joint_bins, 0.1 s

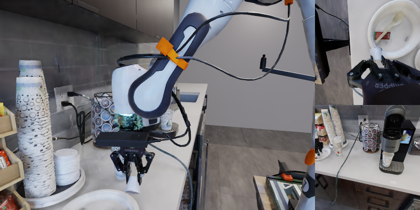R joints -12 15 15 -132 -4 144 90, 510 39 81, -6 4 -100, 99 9 -5, 33. Camera 275 543 438, 29 -93 -21, -95 -30 0

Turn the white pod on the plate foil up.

112 128 133 127 160 119 94 57
